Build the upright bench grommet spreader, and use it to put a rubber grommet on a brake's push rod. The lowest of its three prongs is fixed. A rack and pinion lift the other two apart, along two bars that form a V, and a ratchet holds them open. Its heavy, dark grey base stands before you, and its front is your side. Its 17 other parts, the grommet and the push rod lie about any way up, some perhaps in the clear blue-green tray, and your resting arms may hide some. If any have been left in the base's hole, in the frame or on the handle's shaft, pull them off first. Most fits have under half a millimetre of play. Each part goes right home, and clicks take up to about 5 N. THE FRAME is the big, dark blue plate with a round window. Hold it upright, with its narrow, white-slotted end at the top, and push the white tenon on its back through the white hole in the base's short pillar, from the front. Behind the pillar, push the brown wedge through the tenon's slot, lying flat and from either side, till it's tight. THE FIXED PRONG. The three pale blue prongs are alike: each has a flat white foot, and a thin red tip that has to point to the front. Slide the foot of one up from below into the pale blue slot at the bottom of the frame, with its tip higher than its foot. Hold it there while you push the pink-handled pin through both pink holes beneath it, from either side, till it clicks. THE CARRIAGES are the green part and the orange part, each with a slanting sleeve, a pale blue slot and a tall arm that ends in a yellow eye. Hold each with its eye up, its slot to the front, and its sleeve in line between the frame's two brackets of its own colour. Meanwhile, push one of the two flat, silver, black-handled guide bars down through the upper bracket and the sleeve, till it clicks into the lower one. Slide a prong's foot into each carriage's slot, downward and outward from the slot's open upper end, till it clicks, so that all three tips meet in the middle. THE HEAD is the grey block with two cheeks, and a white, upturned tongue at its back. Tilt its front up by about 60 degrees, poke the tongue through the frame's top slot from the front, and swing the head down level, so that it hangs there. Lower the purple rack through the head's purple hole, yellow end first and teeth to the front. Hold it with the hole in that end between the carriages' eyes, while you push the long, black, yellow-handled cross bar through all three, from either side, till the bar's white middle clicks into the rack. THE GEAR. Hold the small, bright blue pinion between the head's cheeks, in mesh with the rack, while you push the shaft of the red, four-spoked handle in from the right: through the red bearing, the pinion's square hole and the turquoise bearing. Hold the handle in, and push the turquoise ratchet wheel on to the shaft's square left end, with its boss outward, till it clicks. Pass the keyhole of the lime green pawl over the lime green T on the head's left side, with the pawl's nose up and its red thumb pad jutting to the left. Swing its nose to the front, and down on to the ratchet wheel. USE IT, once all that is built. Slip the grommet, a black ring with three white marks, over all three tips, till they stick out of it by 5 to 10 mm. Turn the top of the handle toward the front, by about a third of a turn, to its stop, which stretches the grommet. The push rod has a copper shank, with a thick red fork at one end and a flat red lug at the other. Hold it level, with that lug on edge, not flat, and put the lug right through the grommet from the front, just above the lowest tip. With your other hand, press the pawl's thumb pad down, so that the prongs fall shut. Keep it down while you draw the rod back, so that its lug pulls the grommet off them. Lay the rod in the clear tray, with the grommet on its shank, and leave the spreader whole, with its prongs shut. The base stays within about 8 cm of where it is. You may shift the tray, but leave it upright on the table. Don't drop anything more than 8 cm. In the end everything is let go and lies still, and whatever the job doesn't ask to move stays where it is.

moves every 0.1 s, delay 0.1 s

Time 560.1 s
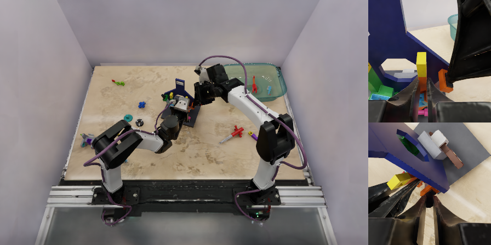C561 R513701387446575539581534547013 L504703388533500594594499467010

R498508507501497500490
R499508506502497500490
R500509505503497501490
R499508504504497500490
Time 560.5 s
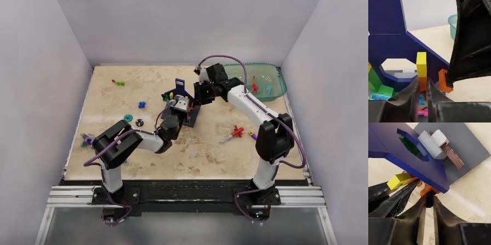C561 R513701387446575538581534548013 L504703388533500594594499467010

R498508503505497499490
R496507503504497498490
R495507503504496497490
R494507504503496496490
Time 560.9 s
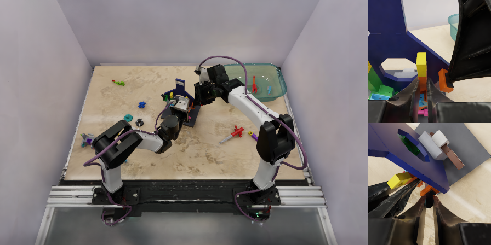C561 R513702387445574539580535549013 L504703388533500594594499467010

R494506504502496496490
R495506505501497497490
R496507505501497498490
R497507506501499498490
R498507506500501499490
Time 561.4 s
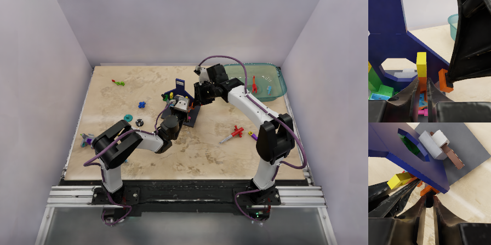C561 R513702387445574538580534549013 L504703388533500594594499467010

R498507506
R497507506
R498507506
R498507506
R498507506
R498507506
R498507506
R498507506
R498507506
R498507506
R498507506
R498507506
R498507506
R498506504
R499504503
R499503502
R500501501500500500490
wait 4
R500502501500500500514
R500502500500500500510
R503498498500500500509
R506490497
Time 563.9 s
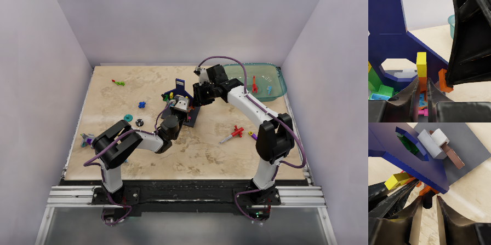C561 R513703386445575537580535549023 L504703388533500594594499467010

R509483495
R511479493
R509479492 L500500500500500500514
R509480492 L500500500500500500510
R508479494 L500500500500500500509
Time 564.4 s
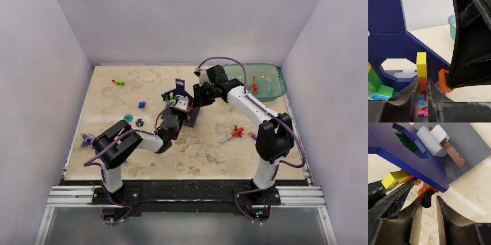C561 R514704385445576536580535548022 L504702388533498594594498467015

R507478495504500501500 L500509500497501503500
R507477496504500501500 L500517499495501505500
R507477496504500501500 L501519499495501505500
R506478498504500501500 L499519493495501505500
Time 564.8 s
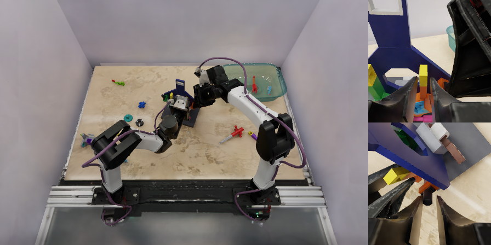C561 R514703385446576535580535548022 L504698388533494594594496467020

R504484499503500501500 L497518488495501505500
R501493500 L496516482496501504500
R499499501 L495514478496501504500
R499500502 L496509476497501502500
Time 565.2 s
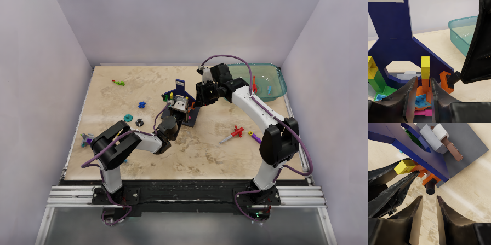C561 R516698384445574538580534549022 L503701387533497594594498467020

R498500503 L495506476
R498500503 L493507475
R498501503 L492508475
R499503502 L493508477498501505500
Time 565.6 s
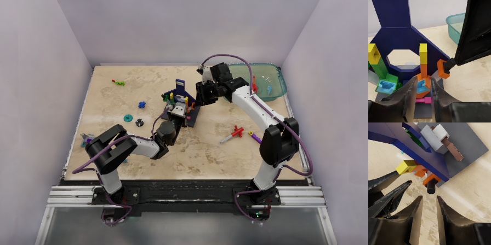C561 R516697384445574538580534549022 L502702380534498594594499466020

R499503502 L493507481497501509500
R499503502 L494507490496502513500
R499504502 L495512496494502517500
R499504501 L495518502492503521500
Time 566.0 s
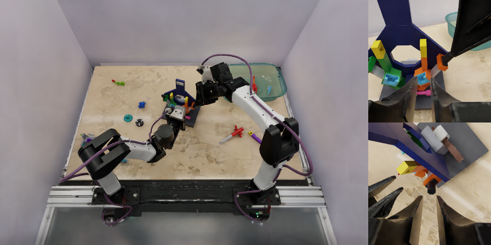C561 R516697384445574538580534549022 L500700376534500594594503466020

R500503501 L496519507491504522500
L497514509492505521500
L496509510493505519500
L496509507492506518500
